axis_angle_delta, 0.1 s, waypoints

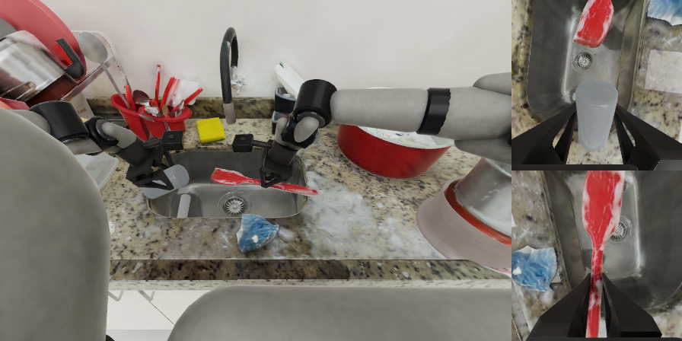R 451 37 47, 1 32 -95, 99 -14 -3, 17. L 451 275 58, 13 -43 -89, -99 -14 -8, 55. Base. Camera 63 60 476, 71 0 -71, 1 -100 0

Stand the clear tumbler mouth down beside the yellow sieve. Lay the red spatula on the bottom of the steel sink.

right position: 0.3 2.5 -0.9; rotation: 0.01 -0.08 1.00 3.0; gripper: 0.3
left position: -0.6 0.8 1.6; rotation: -0.43 -0.11 0.90 13.2; gripper: 4.4
